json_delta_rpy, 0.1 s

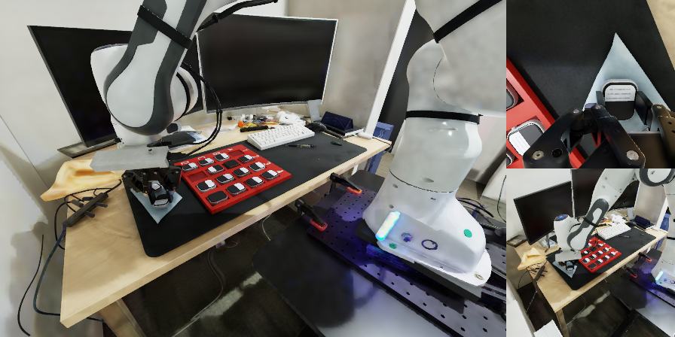R 461 363 25, -3 -1 -100, 61 79 -2, 41. Camera -3 475 368, 61 -60 -52, -70 -72 1

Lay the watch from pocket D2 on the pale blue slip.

{"arm": {"position": {"x": 0.4, "y": 0.2, "z": 0.2}, "grip": 0.32}}
